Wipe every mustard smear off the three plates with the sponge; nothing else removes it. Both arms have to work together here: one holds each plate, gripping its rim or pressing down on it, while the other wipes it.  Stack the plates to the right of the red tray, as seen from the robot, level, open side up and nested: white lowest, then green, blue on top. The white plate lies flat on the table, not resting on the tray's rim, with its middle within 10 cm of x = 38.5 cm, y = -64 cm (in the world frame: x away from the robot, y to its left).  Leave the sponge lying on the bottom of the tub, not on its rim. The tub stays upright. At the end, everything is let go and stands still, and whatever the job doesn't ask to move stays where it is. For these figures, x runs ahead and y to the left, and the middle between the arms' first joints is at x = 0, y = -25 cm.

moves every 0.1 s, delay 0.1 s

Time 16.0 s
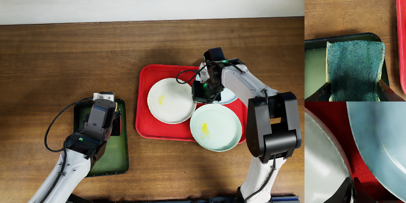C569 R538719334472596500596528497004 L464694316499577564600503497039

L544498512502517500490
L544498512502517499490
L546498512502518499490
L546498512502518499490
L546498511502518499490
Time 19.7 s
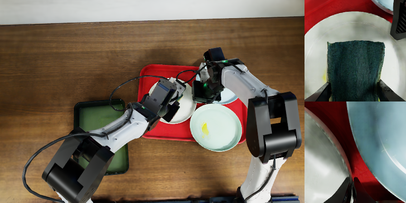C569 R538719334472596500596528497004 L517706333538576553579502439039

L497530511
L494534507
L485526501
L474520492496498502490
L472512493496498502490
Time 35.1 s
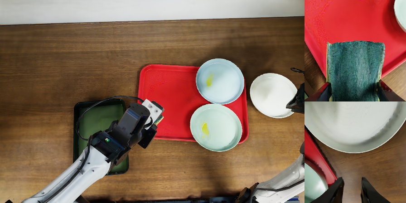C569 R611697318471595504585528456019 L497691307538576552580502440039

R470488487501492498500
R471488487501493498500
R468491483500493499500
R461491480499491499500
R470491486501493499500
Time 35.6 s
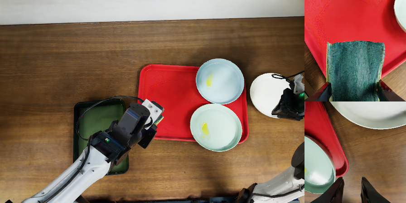C569 R597695312470595498589528465019 L497691307538576552580502440039

R472496486501495498500
R472501485500496499500
R470502485499495499500
R474501488500496499500
R483499491
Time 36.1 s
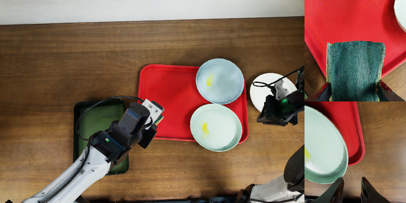C569 R585696307470595493592527473019 L497691307538576552580502440039

R489502494
R493505496
R493507496
R494506496
R494504497
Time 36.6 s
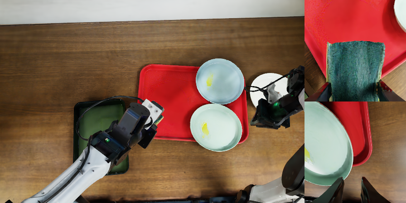C569 R581699306470595492593527474019 L497691307538576552580502440039

R494504497
R494504497
R495503497
R496500498
R496498498
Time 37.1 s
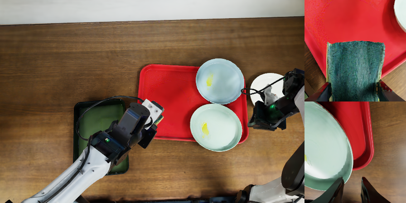C569 R580702305471595492593526474019 L497691307538576552580502440039

R496497498
R497497498
R497497498
R497497499
R498497499
R499498500
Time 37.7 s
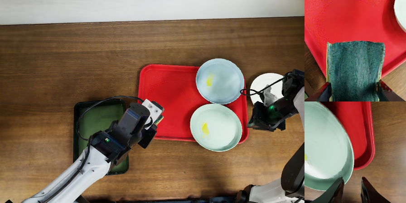C569 R580702305471595493593526474019 L497691307538576552580502440039

hold
hold
hold
R498506499 L515502499499503500490
R497512499 L530504498498506500490
R497513498 L534504499498506500490
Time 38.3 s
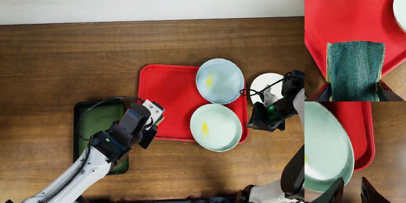C569 R579703305472596494593526474019 L499692307538577551579502438039

R497513497 L538500503498506499490
R497513498498500500500 L542498505499506498490
R496515497 L548499504498507498490
R497511498 L536499503499505498490
R498512497 L536499502498505498490
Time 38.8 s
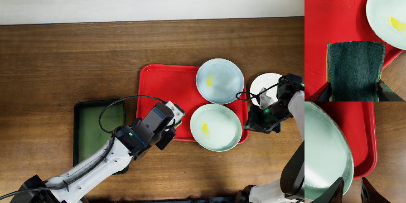C569 R578707305472596495593526475019 L513694305542580543572500430039

R498513498 L541499502498506497490
R497515497 L549501501497508497490
R498513496497500501500 L536502499497506498490
R498513496496500501500 L538502499497507498490
R498513497496500501500 L539501499497507498490
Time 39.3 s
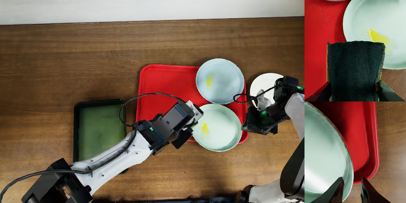C569 R577710304473596496593526475019 L526695305546580538566498425039

R497514497496500501500 L542503498496508498490
R497514496496500501500 L536505496496507498490
R498511496497500501500 L526504496496505498490
R498511496497500501500 L523503496497505499490
R498511497497500501500 L522502497497504499490
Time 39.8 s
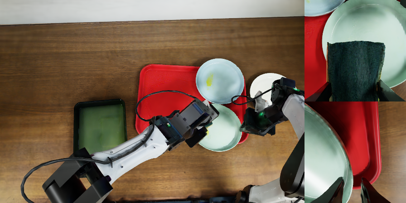C569 R577712304473596496593525475019 L537696305549581533560495420039

R498510497496500501500 L522502498497504499490
R498510497496500501500 L519503497497504499490
R498510497497500501500 L518503497497504499490
R498510497497500501500 L518504497498504499490
R498510496496500501500 L518504497498504499490
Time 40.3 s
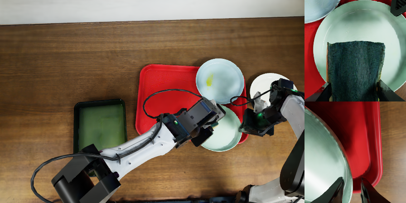C569 R576714304473596496593525475019 L542696305550581530558494419039

R498509497497500501500 L517504496498504499490
R499509497497500501500 L515503497498503499490
R499508497497500501500 L512502497498503499490
R499507497496500501500 L510502497
R499507497496500501500 L509503498
